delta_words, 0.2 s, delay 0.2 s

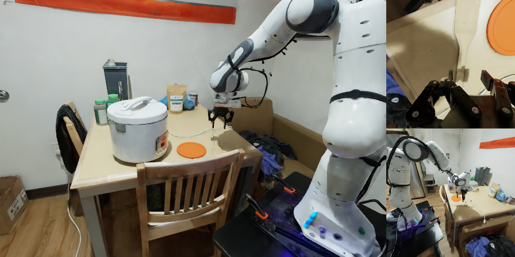R 167 415 953, 0 100 0, -100 0 1, 55. Camera 521, 3 41 91, 100 -6 0

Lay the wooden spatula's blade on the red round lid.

R down 28 away 1 cw 1 close 1
